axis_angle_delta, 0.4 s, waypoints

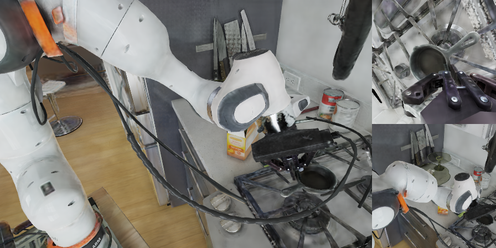R 493 -334 111, 19 -32 -93, -54 76 -37, 8. Camera 38 -491 576, 50 67 -55, 75 -65 -10

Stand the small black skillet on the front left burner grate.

position: -2.3 0.4 -2.0; rotation: 0.54 -0.84 0.05 1.5; gripper: 0.0
